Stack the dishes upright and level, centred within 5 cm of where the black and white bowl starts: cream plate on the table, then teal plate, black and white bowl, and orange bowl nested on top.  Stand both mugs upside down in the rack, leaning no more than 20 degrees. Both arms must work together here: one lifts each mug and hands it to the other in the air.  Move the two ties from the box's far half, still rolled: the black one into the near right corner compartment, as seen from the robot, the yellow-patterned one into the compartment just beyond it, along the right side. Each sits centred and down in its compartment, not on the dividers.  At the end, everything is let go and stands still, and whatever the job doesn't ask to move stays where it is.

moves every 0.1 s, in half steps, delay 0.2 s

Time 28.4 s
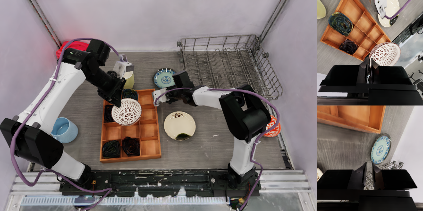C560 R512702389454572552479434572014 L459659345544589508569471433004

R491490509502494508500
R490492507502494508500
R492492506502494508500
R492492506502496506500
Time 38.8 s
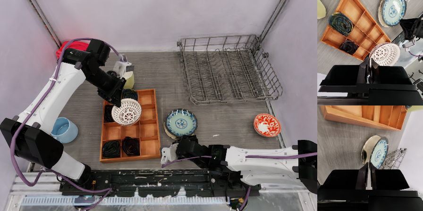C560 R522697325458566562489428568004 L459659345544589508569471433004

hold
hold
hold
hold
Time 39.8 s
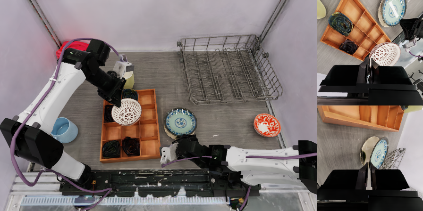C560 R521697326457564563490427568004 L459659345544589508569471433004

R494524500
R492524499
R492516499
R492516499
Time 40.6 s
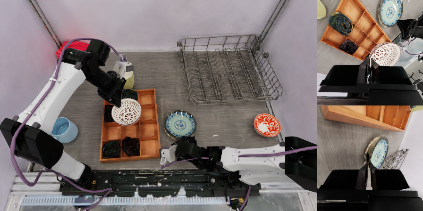C560 R521703326458566562488428568004 L459659345544589508569471433004

R492506499
R492504499
R494504500
R496506500
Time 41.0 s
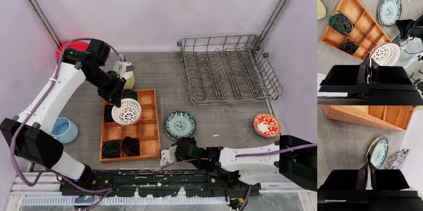C560 R521704326458566562488428568004 L459659345544589508569471433004

R498506498
R498504498
hold
hold
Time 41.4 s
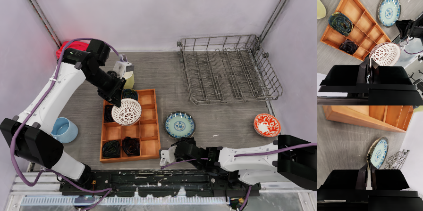C560 R521705325457566562488428568004 L459659345544589508569471433004

hold
R500502500498500498514
R500502500498500498512
R500502500498500498510
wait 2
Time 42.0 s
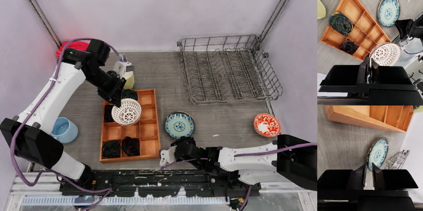C560 R520705325457566561487428569015 L459659345544589508569471433004

hold
L508504501
L516508503
R501484490 L532514506
R503470478 L547522509
R506446466 L567532512
R509428459 L575544517
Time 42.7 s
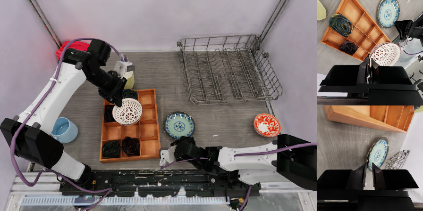C560 R520705325458567561487429569016 L461659346545589508568472432004

R530428472498510500500 L582548523498496502497
R557444484494516494500 L586548525498494502497
R594476494487524489500 L578542527500492502497
R612494497483528489500 L572536526502492502497
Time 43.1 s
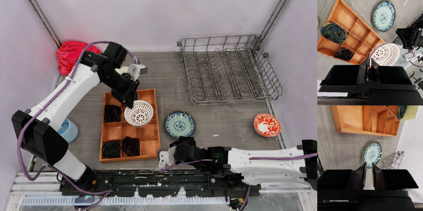C560 R518692321452564560490428569015 L472664346545589505566470431004

R624504500481532489500 L566528528504492502497
R622510498478530493500 L564520528506492500497
R616516493476526494500 L566516530508492499497
R612518489474524496500 L566514530508494498497
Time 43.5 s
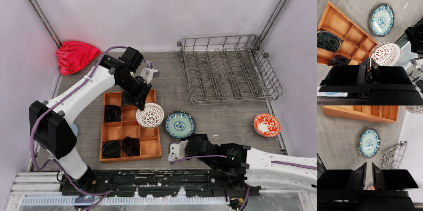C560 R531687322460566563500431572015 L482671347544590503567470432004

R581520485478514493500 L554506529508494498497
R577520483476510494500 L554506527508494498497
R577518483476510494500 L556508527508494499497
R589510488476514500500 L564510526508494499497
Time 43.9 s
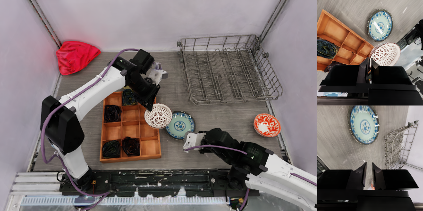C560 R547686324469570564515437576015 L489675349543590503567470432004

R565508486480506499500 L556508525508496498497
R557510482478500499500 L554510525506494498497
R553512481478496501500 L554510525508494498497
R567510486476502505500 L564510528508494498497
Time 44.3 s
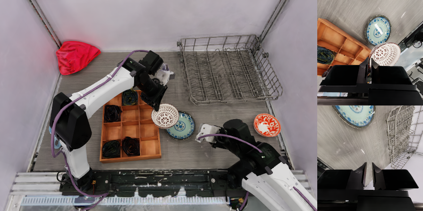C560 R562686325480575563528443577015 L496677350543590503568471432004

R549508487482498505500 L556508523508496498497
R537510490480490507500 L554510523508496498497
R534510492481488509500 L550510523508496498497
R554508495479498511500 L554510525508496498497
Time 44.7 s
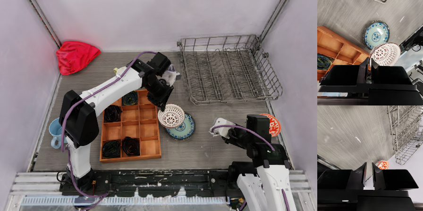C560 R576686325488580559538448577015 L502680351542591503568471433004

R540506495485498511500 L548506523508496498497
R536506498487496511500 L541508519508496498497
R540504499489498513500 L533506518508494498497
R554502501487506513500 L533506518508496496497
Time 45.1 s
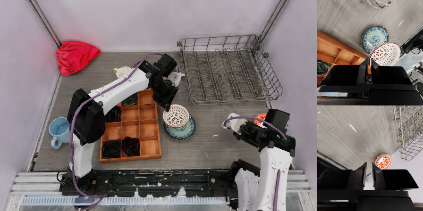C560 R588686324491585552545457578015 L507683352542591503568471433004

R544506499487504513500 L531504518508496496497
R530508500489502511500 L529510518508496496497
R522508503493502510500 L525510516508496496497
R524504502495504510500 L521512517508496496497
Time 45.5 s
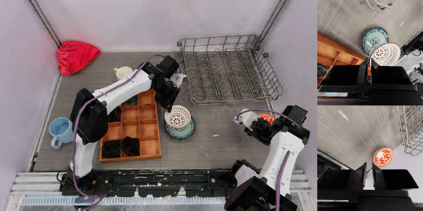C560 R598687325491588546552464578015 L509685352542591503568471433004

R522506503495504508500 L519516513508498498497
R516506503497504508500 L515522509
R504506502497500508500 L510522505
R500508500498500506500 L510524505
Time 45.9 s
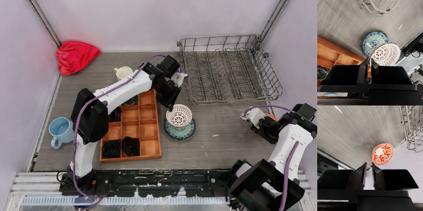C560 R604687325491590543555468577015 L511686354543590505568471433004

R496512502 L510524505
R494520500500498506500 L510526505
R492524499498498506500 L508528505
R492530497499498508500 L508528505
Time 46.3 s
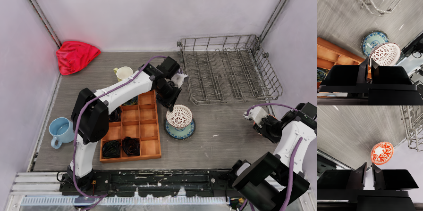C560 R607688326492590542556469577015 L511687354544590505568471433004

R486528495497498508500 L508522505
R481528491497498510500 L510518507
R477524489497498510500 L510514507
R475524488497498510500 L510514505
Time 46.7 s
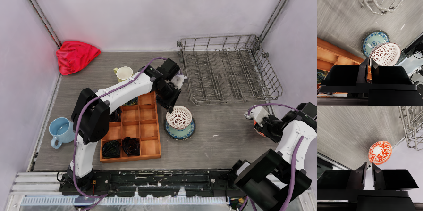C560 R609688327493590544556467576015 L511689354543590505568471433004

R475524488495498510500 L508512505
R473522488495498510500 L508510505
R477518489497498510500 L508510503
R482510493499498508500 L504508502
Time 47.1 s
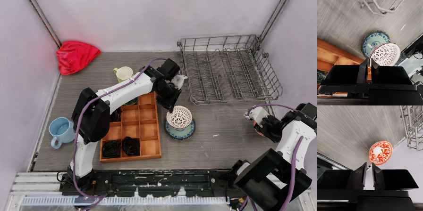C560 R608689327493590543556468576015 L511690354543590506568471432004

R486506497498498506500 L500506502
R490502499
R492500499
R494500498
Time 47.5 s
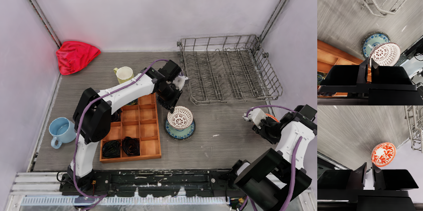C560 R607691326490590542557470577015 L512691354543590507569473433004

hold
hold
hold
hold
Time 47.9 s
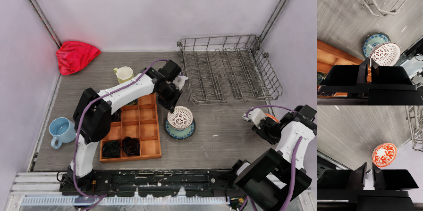C560 R606691325489590542557471577015 L512691355543590507569473433004

R507510510500500500517 L504510498
R513520517498500500517 L510520497502500502497
R513520517498500500513 L510518497
R515526519 L510522497
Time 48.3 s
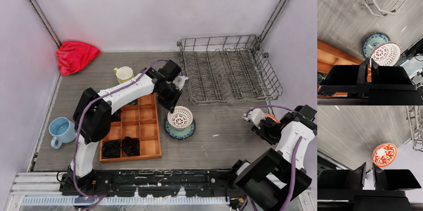C560 R606692325489590541557472577025 L512691355543590507569473433004

R515524517 L510520497
R515524517 L508520499
R515524517 L508520499
R515520517 L506518500
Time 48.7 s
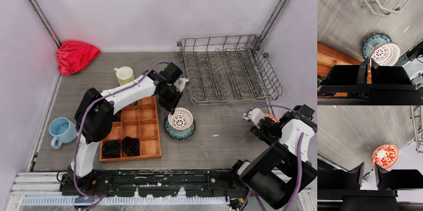C560 R607695327487591540557474578032 L513694354542590507569473433004

R513518515 L506516498
R513520513 L506514498
R511520511 L506514498
R511514509 L508510499
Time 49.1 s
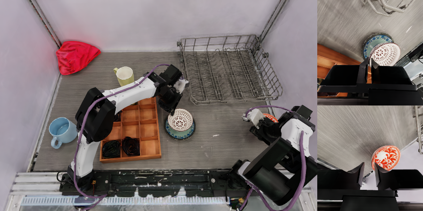C560 R608698328487591540557474578032 L513697354542591508569474433004

R509508509 L506506500
R509504509 L506504500
R506504508 L506500498
R506504506 L506500498
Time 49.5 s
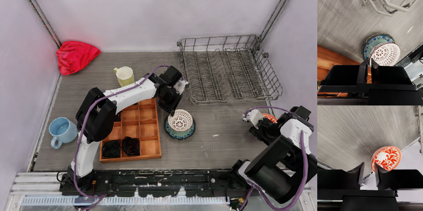C560 R608700329487591540557473578032 L513699354542590508569474433004

R506504504 L506500498
R504504504 L504500498
R504502502
hold
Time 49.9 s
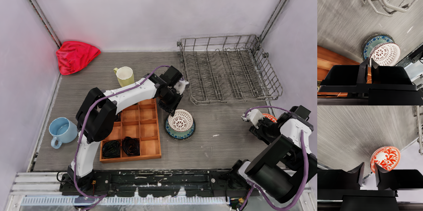C560 R609700329488590541557472578032 L513699354542590508569474433004

R504500498
R504500498
hold
hold
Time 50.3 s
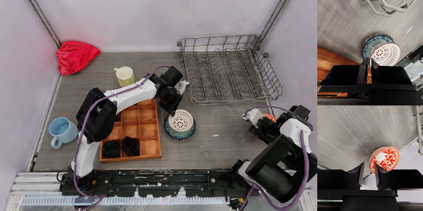C560 R609700330488590541557472577032 L514699354542590508569474432004

hold
R500500498498500500469 L500500500500498502517
R500500500498500500469 L500500500500498502517
R500500500498500500479 L500500500500500502515
